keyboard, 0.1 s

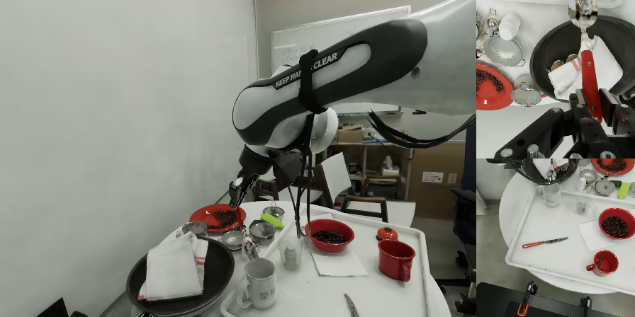R -23 253 543, -41 88 24, -50 0 -87, 17. Camera 534, -2 25 97, 100 7 0

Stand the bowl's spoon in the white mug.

> f3 x17
